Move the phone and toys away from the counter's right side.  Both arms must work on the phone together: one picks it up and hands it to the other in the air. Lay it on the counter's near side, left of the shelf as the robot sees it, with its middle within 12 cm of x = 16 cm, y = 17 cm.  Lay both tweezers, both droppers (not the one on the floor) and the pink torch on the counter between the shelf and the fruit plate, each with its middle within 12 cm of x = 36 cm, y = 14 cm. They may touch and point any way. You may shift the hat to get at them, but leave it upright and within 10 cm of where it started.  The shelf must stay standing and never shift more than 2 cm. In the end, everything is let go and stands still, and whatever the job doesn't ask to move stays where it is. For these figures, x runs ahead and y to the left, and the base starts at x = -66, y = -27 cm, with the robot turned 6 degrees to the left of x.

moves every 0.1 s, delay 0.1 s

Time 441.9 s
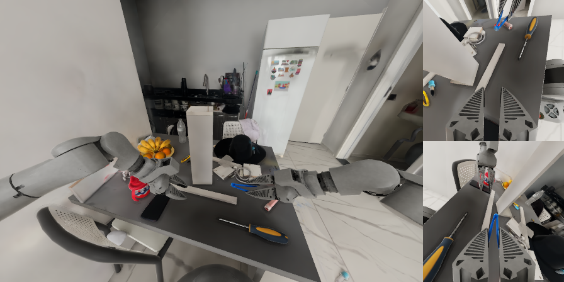C527 R539604342434561544514452587030e625576228 L477614346552582526509526404045e381549260 E500527

L562477511510517490500e507503529
L563472509511517490500e508501529
L563472502510518490500e509499530
L559470498509517490500e509497529
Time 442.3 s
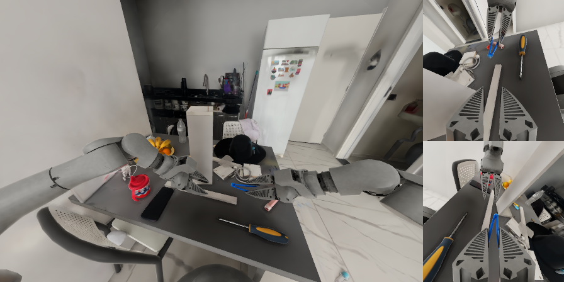C527 R539604342434561544514452587030e625576228 L499610347565573521491535407045e383550269 E500527

L553471495508515491500e509495527
L546474493507514492500e508493524
L537476492506512493500e507493520
L527480494505508495500e505494514
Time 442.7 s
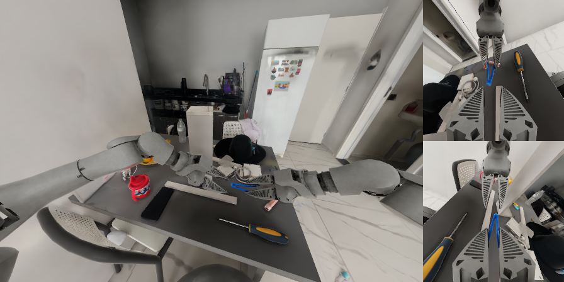C527 R539604342434561544514452587030e625576228 L518602344576564512477544413045e387549279 E500527

L517487496503505496500e503496508
L509492498501502498500e501498504
L504495499
L503497499
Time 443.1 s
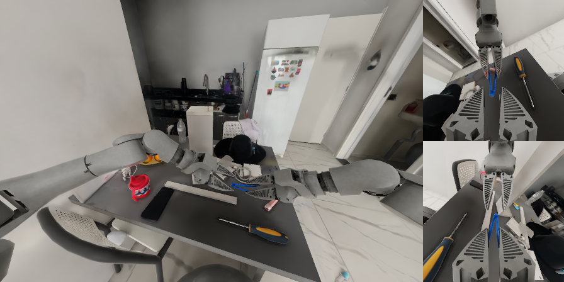C527 R539604342434561544514452587030e625576228 L524598343579561510473548417045e388547283 E500527

L502498499
L502499499
L502499498
L502499499
hold
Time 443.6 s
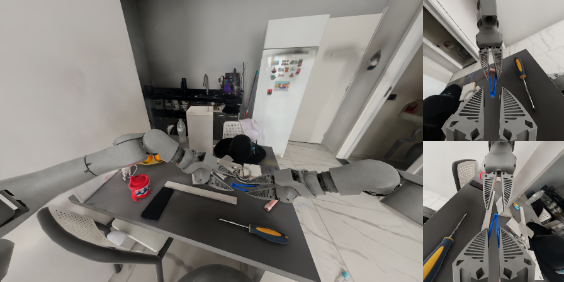C527 R539604342434561544514452587030e625576228 L524598342579561510473548417045e388547283 E500527

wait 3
L507507503e504506505
L519521506e513518515
L522524509e515521517
L514512504e509512509
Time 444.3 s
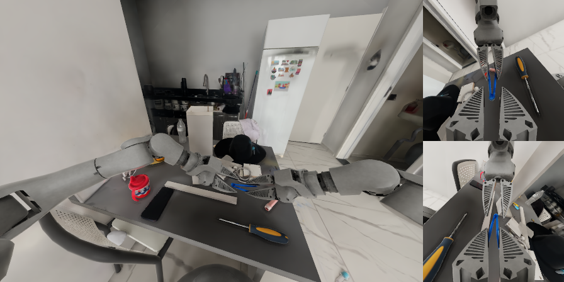C527 R539604342434561544514452587030e625576228 L529603343579561509473548416045e391550286 E500527

L504503502
L499502502
L499502502
L499502502
L499501502
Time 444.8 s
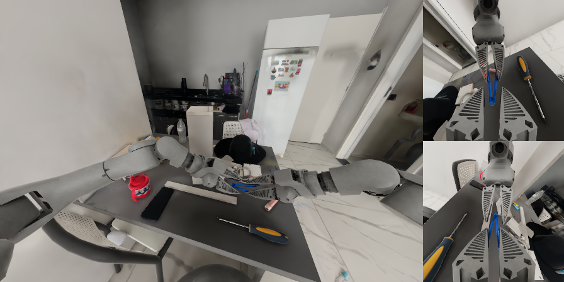C527 R539604342434561544514452587030e625576228 L531605344579560509473548416045e393553288 E500527

hold
L500501501500501500460
L500500500500501500460
L500500499500501500474
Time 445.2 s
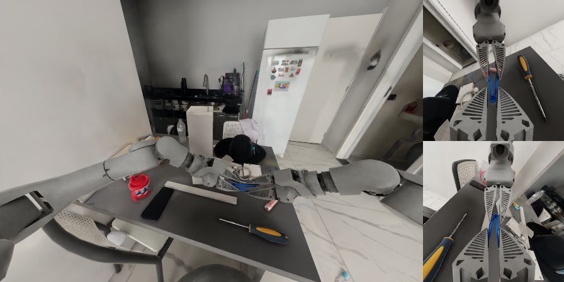C527 R539604342434561544514452587030e625576228 L531605344579560509473548416019e393553288 E500527

L501499499501500500482
L501499499501500500482
L500500499500501499482
hold
